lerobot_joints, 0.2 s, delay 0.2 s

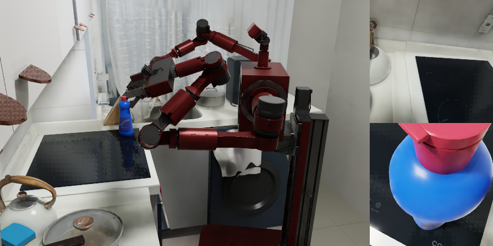R joints 22 69 -42 -69 142 25 -25, 678 -235 184, 50 50 -71, 71 -70 1, 85. L joints -4 76 -59 -133 -40 139 -77, 455 391 441, 94 -2 -34, 10 -94 33, 92. Camera 117 1487 723, 14 -93 -34, -99 -14 0
{"right_j1.pos": 21.8, "right_j2.pos": 69.1, "right_j3.pos": -42.5, "right_j4.pos": -69.1, "right_j5.pos": 142.0, "right_j6.pos": 25.1, "right_j7.pos": -25.2, "right_grip.pos": 92, "left_j1.pos": -3.9, "left_j2.pos": 75.6, "left_j3.pos": -59.3, "left_j4.pos": -132.9, "left_j5.pos": -39.8, "left_j6.pos": 139.4, "left_j7.pos": -77.1, "left_grip.pos": 100}

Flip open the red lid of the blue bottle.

{"right_j1.pos": 25.2, "right_j2.pos": 67.7, "right_j3.pos": -43.8, "right_j4.pos": -72.8, "right_j5.pos": 141.8, "right_j6.pos": 24.9, "right_j7.pos": -23.5, "right_grip.pos": 48, "left_j1.pos": -3.9, "left_j2.pos": 75.6, "left_j3.pos": -59.3, "left_j4.pos": -132.9, "left_j5.pos": -39.8, "left_j6.pos": 139.4, "left_j7.pos": -77.1, "left_grip.pos": 100}
